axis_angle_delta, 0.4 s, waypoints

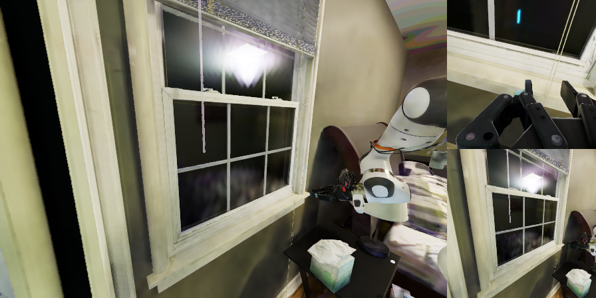R 432 -393 303, 95 3 -32, 7 -99 10, 44. Camera 217 514 706, 70 -69 -20, -70 -71 0

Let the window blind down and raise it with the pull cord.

position: 0.9 -2.4 -0.7; rotation: 0.48 -0.47 -0.75 8.8; gripper: 4.9
